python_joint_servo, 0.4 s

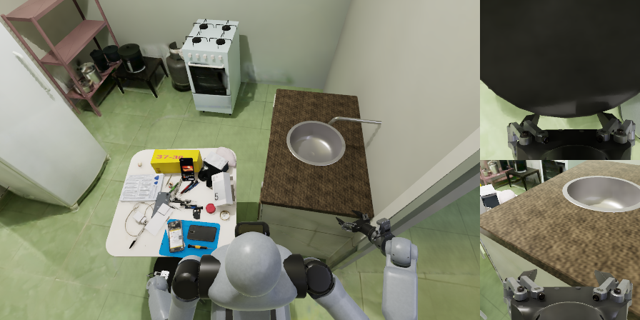R joints -132 50 110 122 51 -36 -55, 293 -451 229, 74 31 -60, 37 -93 -1, 90. L joints 98 -75 -58 -81 29 38 47, 16 477 -325, -6 1 -100, -16 -99 0, 90. Camera -145 16 1328, 57 2 -82, -1 -100 -3
right.servo_j([-2.299, 0.870, 1.912, 2.123, 0.884, -0.631, -0.966])
right.gripper.move(0.090)
left.servo_j([1.716, -1.311, -1.010, -1.410, 0.514, 0.667, 0.812])
left.gripper.move(0.090)

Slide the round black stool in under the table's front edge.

left.servo_j([1.660, -1.329, -1.015, -1.415, 0.506, 0.650, 0.804])
